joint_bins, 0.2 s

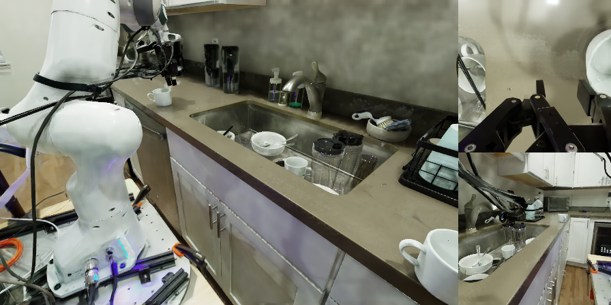R joints 38 29 19 -78 -18 98 54, 444 506 115, 6 -18 -98, -11 98 -19, 40. Camera -21 -494 349, 55 67 -50, 77 -63 0

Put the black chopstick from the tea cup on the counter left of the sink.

124 122 122 116 130 132 145 101
